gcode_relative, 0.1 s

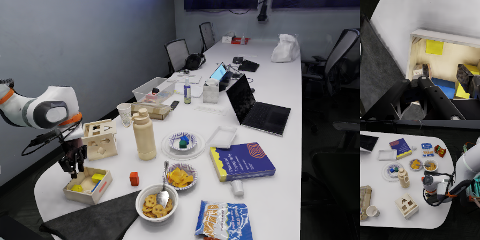R 357 221 100, -23 -7 -97, 92 30 -24, 43. Camera 36 -407 677, 76 38 -53, 42 -91 -4

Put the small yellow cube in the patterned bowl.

G91 G1 X-0.5 Y0.2 Z-0.1 A0.0 B0.0 C0.0 S43.8
